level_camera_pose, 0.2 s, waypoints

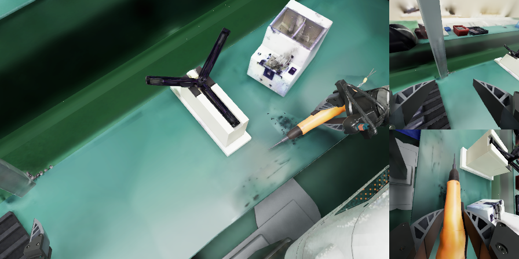R 311 775 367, -53 82 23, -55 -53 64, 35. L -317 640 74, -20 57 79, 96 -4 27, 90. Camera 860, 0 92 39, 100 0 0
R578694342447582523445447564035 L421660269480557579596496527090

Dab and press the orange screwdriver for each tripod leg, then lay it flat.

R576692340444578528448441561000
